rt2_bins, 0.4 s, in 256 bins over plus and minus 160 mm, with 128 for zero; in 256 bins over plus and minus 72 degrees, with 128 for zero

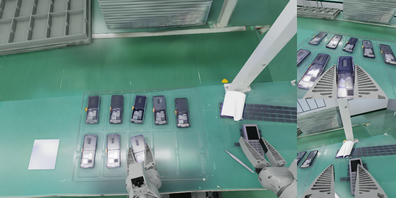R 514 -234 72, 82 16 -55, 5 -98 -21, 68. L 474 162 50, 76 20 -62, 29 -96 5, 51. Camera 383 89 732, 39 7 -92, 5 -100 -5

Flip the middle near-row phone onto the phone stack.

0 123 169 138 165 129 127 108 138 107 149 95 122 124 168
